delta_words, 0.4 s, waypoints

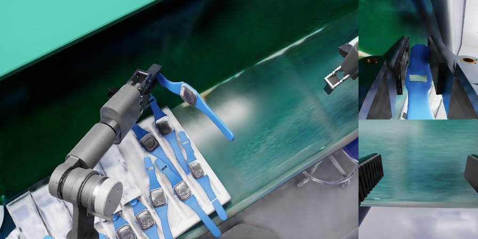R 419 875 382, 2 100 -5, 86 1 51, 74. L -54 743 348, 38 49 78, 10 -87 49, 19. Camera 954, 0 95 31, 100 0 0

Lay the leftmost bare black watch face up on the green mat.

R left 2 up 1 away 1 tipaway 0 L right 5 up 4 away 1 tipaway 1 ccw 1 tipright 3 close 19
